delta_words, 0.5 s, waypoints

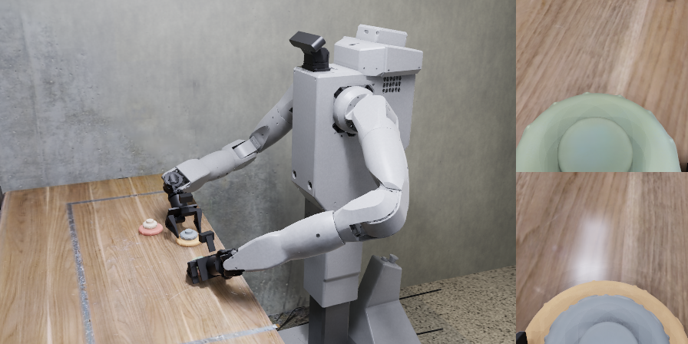R -238 870 1773, 34 58 -74, -90 -1 -43, 77. L -175 890 1573, -50 48 72, 82 0 57, 89. Base. Camera 903, 0 34 94, 100 0 0

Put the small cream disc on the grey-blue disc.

R left 5 up 19 away 14 ccw 1 open 1 L right 18 up 38 near 13 tipaway 0 open 1 B500500500
